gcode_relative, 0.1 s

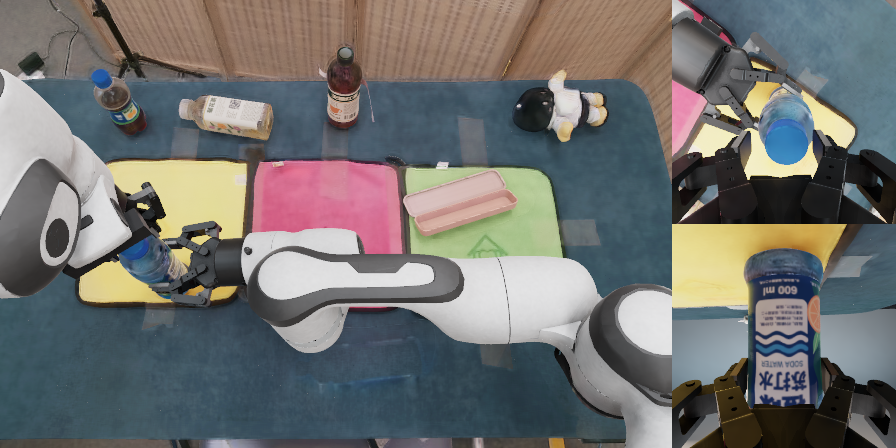R 421 275 99, -5 97 -24, -100 -5 3, 59. L 423 280 216, -1 0 -100, -63 77 0, 55. Camera 235 -11 836, 36 2 -93, 7 -100 1

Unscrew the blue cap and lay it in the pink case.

T1 G91 G1 X0.0 Y0.0 Z0.0 A0.0 B0.0 C0.3 S20.2
T2 G91 G1 X-0.1 Y0.1 Z0.6 A0.0 B0.0 C0.0 S49.6
